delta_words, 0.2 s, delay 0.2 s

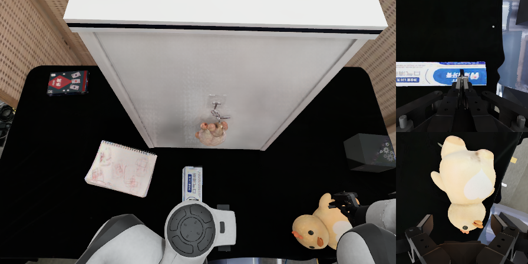R 374 640 1, 0 100 1, 31 1 -95, 85. L -7 682 -2, 0 100 1, -2 1 -100, 2. Camera 800, 1 93 37, 100 -1 0

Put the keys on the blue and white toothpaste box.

R right 0 tipaway 0 close 1 L down 21 away 39 tipnear 1 ccw 1 close 2
